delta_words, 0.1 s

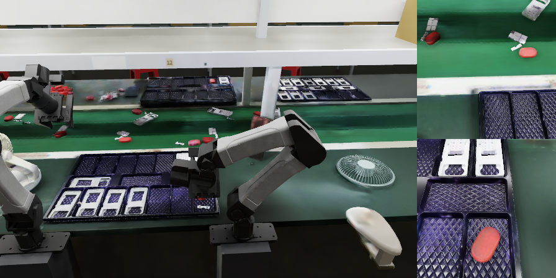R -16 622 751, -5 64 76, 100 0 6, 45. L -529 460 942, -2 67 74, 100 -1 3, 73. Camera 677, 0 48 88, 100 0 0

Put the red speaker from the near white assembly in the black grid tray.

R left 7 up 24 away 30 cw 3 tipleft 1 open 1 L right 0
